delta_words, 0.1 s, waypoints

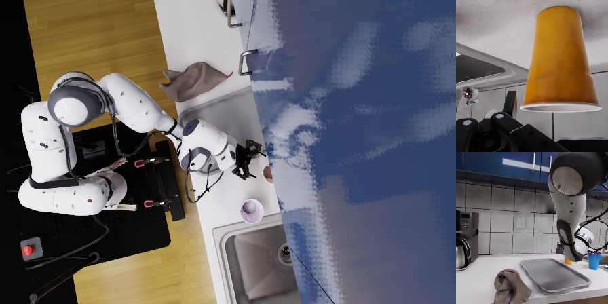R 127 1059 8, 73 58 -37, 43 3 90, 87. Camera 1362, 0 100 6, 100 0 0

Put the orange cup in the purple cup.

R up 8 away 5 tipnear 1 tipright 4 open 1
